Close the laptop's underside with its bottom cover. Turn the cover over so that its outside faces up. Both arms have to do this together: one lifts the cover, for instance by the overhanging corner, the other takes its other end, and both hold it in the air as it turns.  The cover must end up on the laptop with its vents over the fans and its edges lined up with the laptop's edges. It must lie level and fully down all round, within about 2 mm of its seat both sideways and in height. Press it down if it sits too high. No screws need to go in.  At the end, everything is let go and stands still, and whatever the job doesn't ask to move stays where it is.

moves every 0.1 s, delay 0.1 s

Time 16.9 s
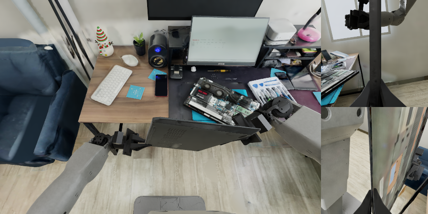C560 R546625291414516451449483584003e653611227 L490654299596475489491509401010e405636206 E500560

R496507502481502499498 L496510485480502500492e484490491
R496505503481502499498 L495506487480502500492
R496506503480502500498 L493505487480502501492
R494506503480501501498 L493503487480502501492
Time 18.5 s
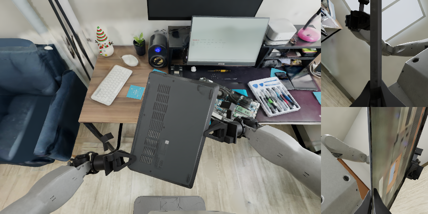C560 R535628302410464475457570556003e643621229 L477648285597478508484414452010e380612193 E500560

R486497507480500503498 L484479498481502502492
R486495507481500503498 L483477500482502503492
R487494506484500503498 L484478501484502503492
R490495503488499502498 L488484500489501502492
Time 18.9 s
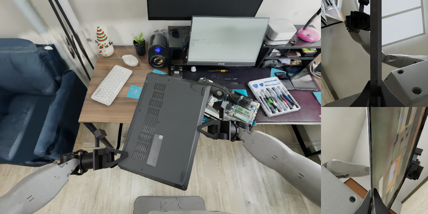C560 R530627305411456488455581536003e640625227 L471639286598484512487403477010e372601193 E500560

R491496502491499501498 L491487500492501501492
R492496502492499501498 L493489500493501501492e484471514
R493497502493499501498e504497506 L494489501494501501492e483470517
R494496501494499502498e506494509 L493490502495501501492
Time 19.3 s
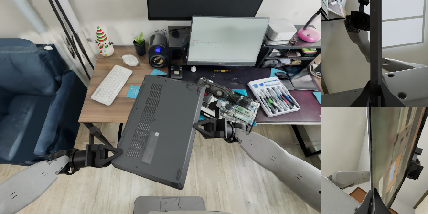C560 R527626307412453494453585525003e638627226 L467634286598487513489401491010e366591196 E500560

R496495502496499501498 L495491502497501501492
R497494502497499500498 L498494500498500500492
R497496501496499500498 L497495499497500500492e492480512
R496497501496499500498e506494507 L496494500497500500492e491477515
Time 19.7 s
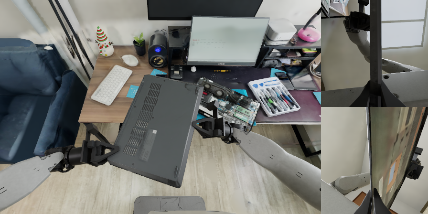C560 R525625308412452498452586520003e639626228 L466631287598489514490401497010e362582200 E500560

R496496501497500501498e507493509 L496493501498501501492
R498495501 L498495501
R500495500 L500497500
R500497500
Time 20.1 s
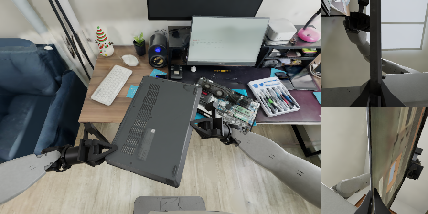C560 R524624308413451500451586517003e640624229 L464629287599491514491400501010e360576203 E500560

R500498500
hold
hold
hold
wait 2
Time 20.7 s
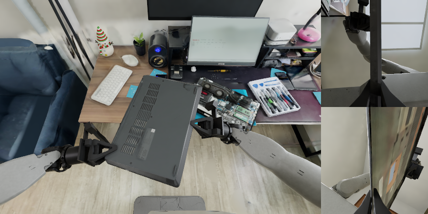C560 R524624309413451499452586517003e641624230 L465629287599490514490401500010e360576203 E500560

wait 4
L500501500500500500540
L500502500500500500540
L500501500500500500540
R501499502 L500500500500500500524
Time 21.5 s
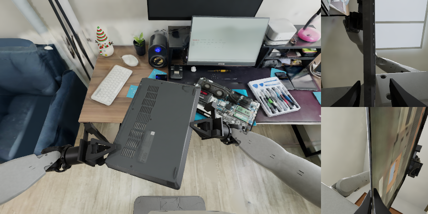C560 R524625307412452498453587515003e641624230 L465629287599490513490400500044e360576203 E500560

R501498502 L500501500500500499510
R501499501
hold
hold
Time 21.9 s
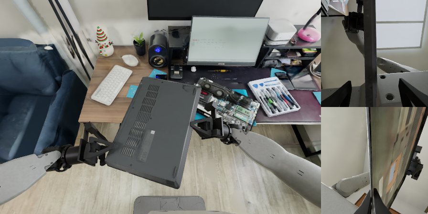C560 R524624308412452499452586516003e641624230 L465628287599490513490401499060e360577203 E500560

hold
L494501499
L489502499
L477505497
Re505495507 L467507496e490458521
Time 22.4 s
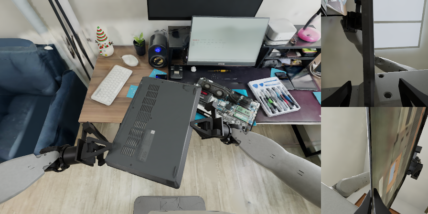C560 R524624308413452499452586516003e641624230 L462628287598488513488401499060e359574205 E500560

Re506493508 L474508495e492466518
L473507496499498503500
R501499503 L468503498500494501500
L468508493498495502500e497452532
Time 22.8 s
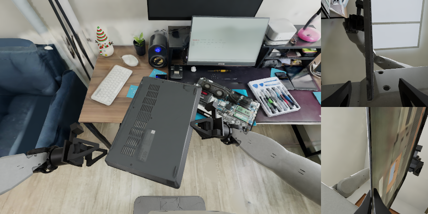C560 R524624308413451499452586517003e642622231 L452628286598488516488401498060e356560211 E500560

R500505500499501500498 L464508494498490502500e499451532
R503506503499504500498e506495501 L464505497499485502500
R510511508499511500498e507495493 L470503498500483502500
R516515512499515499498 L476500500501484502500
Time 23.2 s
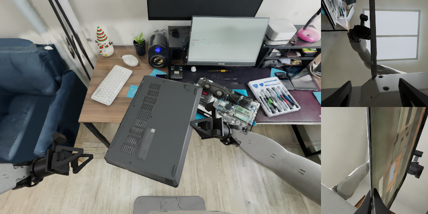C560 R525625309413451503452586518003e643622231 L439632283594490532489401499060e356544221 E500560

R519518513499518500498 L482497501501486500500
R519523510498519500498 L484498499500486500500e500490494
R519525510498520499498 L488500499500490500500e499496490
R519524510498520499498 L493497502501493500500
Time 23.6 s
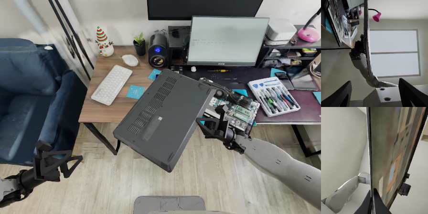C560 R531630315416451524458586529003e644621224 L431632282586491550491400498060e356537223 E500560

R519523511498519500498e494509476 L498497504502496500500
R519522512498519500498e491511476 L500498502
R518523512498520501498 Le499504491
R514524508498519501498 Le499505489
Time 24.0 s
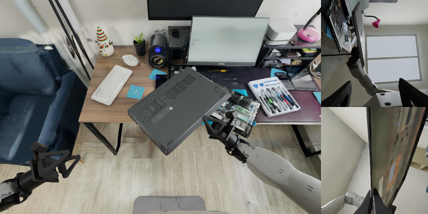C560 R540637321426452547468587539003e643623216 L430631283584490554491400496060e356537221 E500560

R516523510498520500498 L502499502
R517523511498520500498 L502499503
R517521511499519500498
R516522511499519500498 L500502498
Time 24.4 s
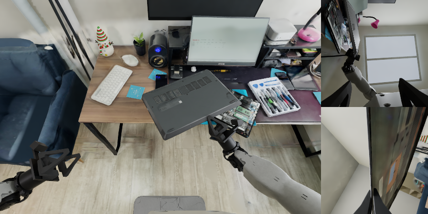C560 R547644326442453566479587544003e638628209 L430630284583489554491401494060e356537219 E500560

R516522511499519500498e474519483 L500502499
R516522511499520500498e471520483 Le499505491
R515522510499520501498 Le499505490
R513524509498519501498 L501499502
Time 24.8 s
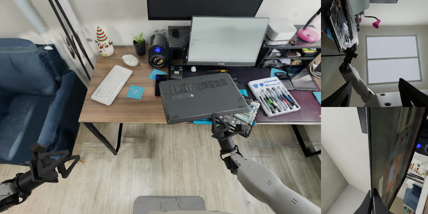C560 R556651332463453580492587548003e629634204 L430631283583490554491400496060e356537218 E500560

R515523510499519500498 L501499502
R516522512499520500498
R516522512499519500498 L500503497
R514522511499519500498 L500502499
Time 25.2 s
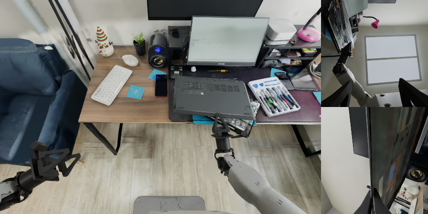C560 R563659337487455588505589546003e618640201 L430630284583489554491401495060e356538217 E500560

R512522510500518500498e459518500
R510518510500516500498e459517502 Le499504492
R505514508501512500498 Le499505491
R501511506501509499498
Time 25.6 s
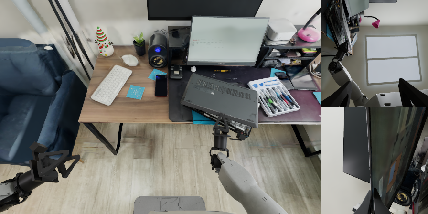C560 R570667341509456589515589542003e605646201 L430631283583490554491400496060e356538216 E500560

R502509506500507499498 L501499503
R503506506500506499498
R501504505501505499498e480506503 L499503497
R501505504501505498498e478507502 L499502498
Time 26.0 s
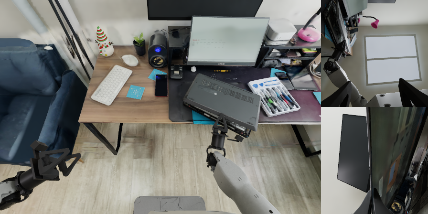C560 R573671343518457588520590540003e598648202 L430630284583489554491401495060e356539215 E500560

R497504503501503499498
R496506502500503499498
R498505502500503499498
R498503503501503499498 Le500504494
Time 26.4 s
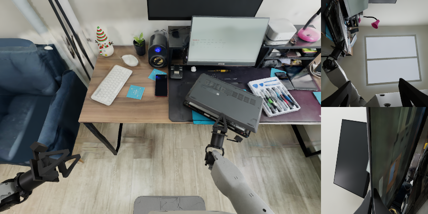C560 R574673343523457587522590539003e592650203 L430631284583489554491401495060e355539214 E500560

R497499503e487503501 Le500504494
R496498503e490503500
R494499501 L501499502
R493501500 L500502499
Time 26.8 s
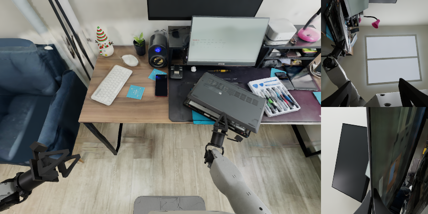C560 R576673345527456586524589539003e588651203 L430630284583490554491401495060e355540213 E500560

R493501499 L500502498
R496500500 L500502498
hold
hold
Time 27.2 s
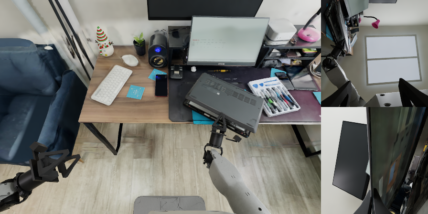C560 R574673344525456586523589539003e588651203 L430630283583490554491401495060e355540213 E500560

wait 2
R500502501
R499504501
R499508502
R498510502
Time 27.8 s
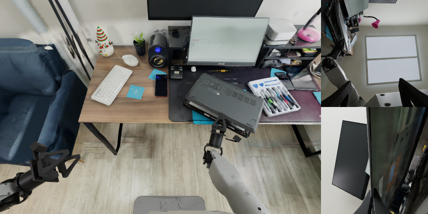C560 R574674344525456586524589539003e587651203 L430631283583490554491401495060e355540213 E500560

R497512503499500500498e485503503
R498513503e484503503
R497512501
R497512500
